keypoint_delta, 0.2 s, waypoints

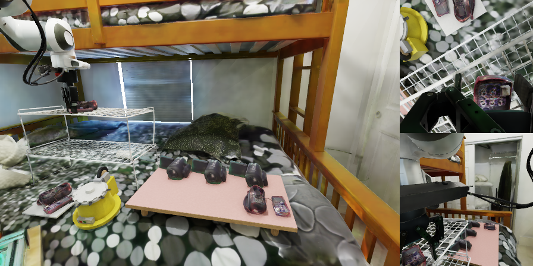R -548 147 834, 1 100 -9, -71 7 70, 66. Camera 509, -1 30 95, 100 2 0

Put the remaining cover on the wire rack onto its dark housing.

R500499499464505532522497476
